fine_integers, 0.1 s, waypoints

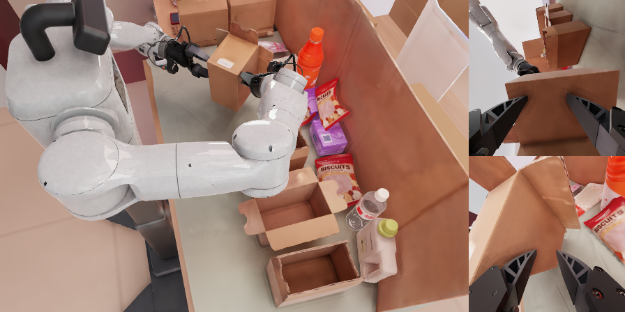R 416 188 223, -9 77 -63, 77 -36 -54, 37. L 310 292 232, 69 -72 -4, 11 16 -98, 82. Camera 159 -496 993, 15 49 -86, 96 -28 0
41564,18830,22258,-20477,-10118,-3675,3718,31003,29159,23222,-5302,18263,-16163,8244

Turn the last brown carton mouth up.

39817,19285,22151,-20300,-10048,-3559,3890,30927,28929,23167,-3963,18421,-15892,8238
